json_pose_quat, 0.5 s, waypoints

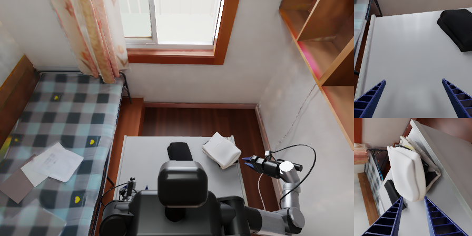R 370 -440 150, 58 49 -65, -40 -52 -75, 39. L 237 221 115, 80 -12 -59, -15 -99 0, 103. Camera -118 -3 1355, 56 -1 -83, -1 -100 1
{"right": {"position": [0.370, -0.440, 0.150], "rotation": [0.366, -0.848, 0.326, -0.203], "gripper": 0.039}, "left": {"position": [0.237, 0.221, 0.115], "rotation": [0.036, 0.890, -0.065, 0.450], "gripper": 0.103}}

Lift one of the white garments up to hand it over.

{"right": {"position": [0.408, -0.410, 0.113], "rotation": [0.366, -0.845, 0.331, -0.206], "gripper": 0.040}}
